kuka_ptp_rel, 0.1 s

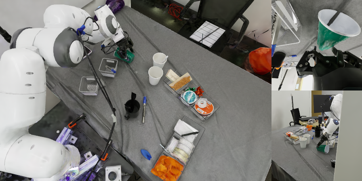R joints 29 53 -8 -81 -28 124 115, 684 173 59, 10 -48 -87, 97 25 -2, 68. Camera 182 -291 894, 35 29 -89, 64 -77 0

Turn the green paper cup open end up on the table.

PTP_REL {A1 0.15, A2 0.03, A3 0.12, A4 0.14, A5 0.00, A6 -0.22, A7 0.17}
GRIP(67.9)
